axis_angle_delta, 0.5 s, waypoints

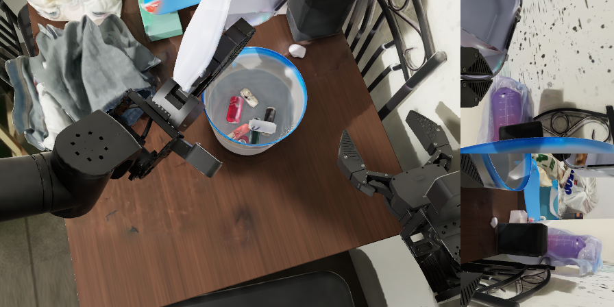R 376 -243 141, 96 11 -27, 11 -99 0, 108. L 510 -54 234, 58 -77 25, 27 -10 -96, 5. Camera 159 29 777, 29 -5 -95, -18 -98 0

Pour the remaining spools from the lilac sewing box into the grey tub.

left position: 1.3 0.1 1.1; rotation: 0.45 -0.86 0.24 22.0; gripper: 0.0
